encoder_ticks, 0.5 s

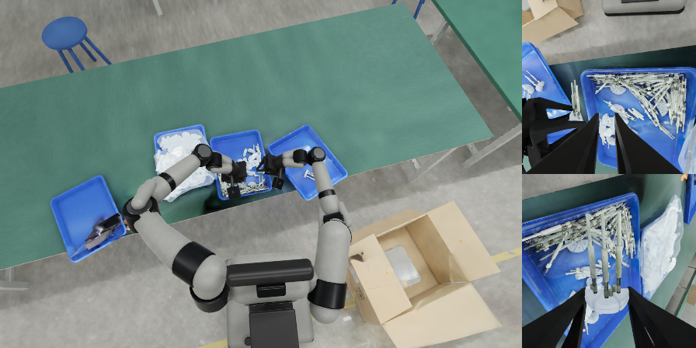R joints -14 14 -7 -85 -55 -79 -61, 462 -8 119, 2 71 -70, 4 70 71, 39. L joints -70 43 -78 -89 -34 -47 -40, 399 72 182, -5 -33 -94, -2 94 -33, 15. Camera -49 16 1284, 39 -2 -92, -7 -100 -1
1884,2204,1965,1087,1419,1146,1351,39,1246,2534,1161,1032,1664,1509,1596,15

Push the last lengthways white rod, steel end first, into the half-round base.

1842,2306,1929,1069,1441,1261,1304,0,1169,2583,1113,982,1718,1503,1504,17
